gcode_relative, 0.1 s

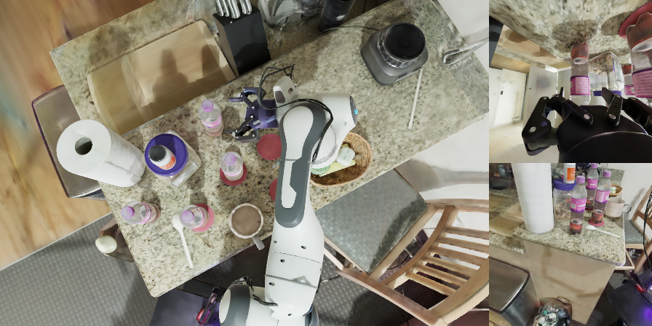R 750 205 157, -12 86 -50, -99 -14 0, 87. Camera 487 80 1079, 16 5 -99, 28 -96 0

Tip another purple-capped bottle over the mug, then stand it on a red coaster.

G91 G1 X0.1 Y1.5 Z-0.4 A0.0 B0.0 C0.0 S86.3
